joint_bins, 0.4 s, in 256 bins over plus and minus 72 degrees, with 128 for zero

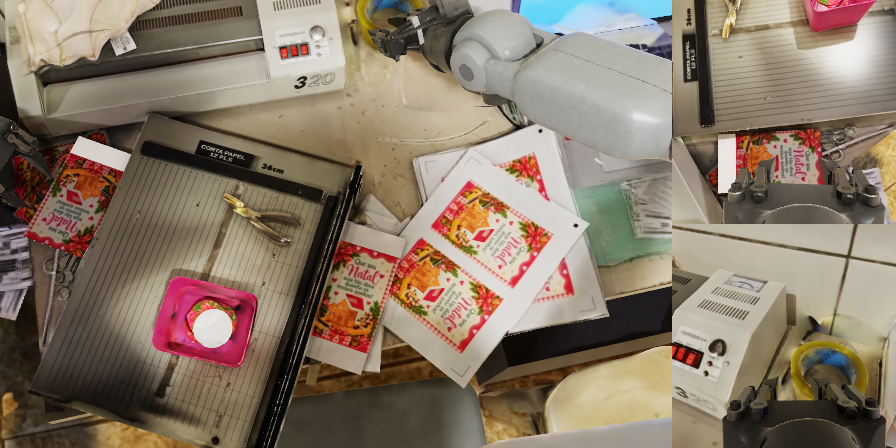R joints 21 57 -83 67 102 -16 9, 754 -115 94, 65 31 -70, 44 -90 0, 38. L joints -30 -37 74 -62 -12 -26 81, 529 394 147, -12 -19 -97, -85 53 0, 51. Camera 114 45 1022, 33 -5 -94, -14 -99 0

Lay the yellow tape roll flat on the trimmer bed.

124 135 128 115 127 129 123 107 128 128 128 128 128 128 128 142
